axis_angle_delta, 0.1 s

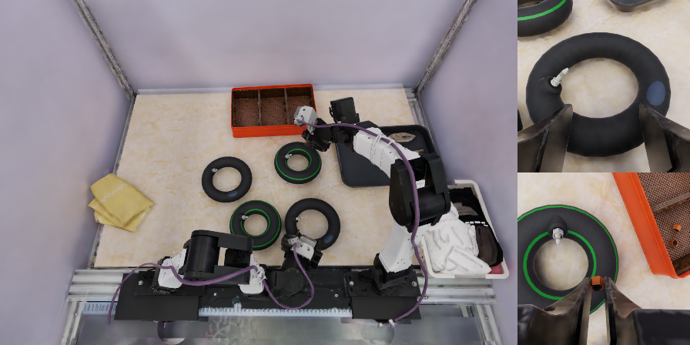R 430 -113 118, 39 66 -64, 91 -35 21, 13. L 125 -100 54, 88 -47 -10, -47 -88 2, 65. Camera -160 10 979, 48 4 -88, 1 -100 -4

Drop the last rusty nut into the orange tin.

right position: 9.0 0.2 0.0; rotation: 0.29 0.11 -0.95 10.6; gripper: 0.0
left position: -0.2 1.3 -2.7; rotation: 0.97 0.05 -0.23 6.2; gripper: 6.5
